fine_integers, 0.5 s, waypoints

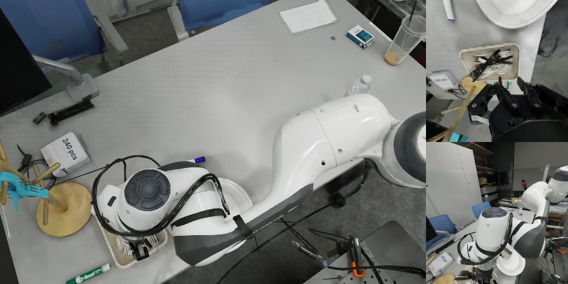R 517 368 131, 13 26 -96, -98 16 -9, 48. Camera 277 276 934, 40 -24 -89, -53 -85 0
51673,36775,13099,-18703,21644,1636,4793

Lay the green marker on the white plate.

52368,48233,8504,-19049,21763,2998,4797
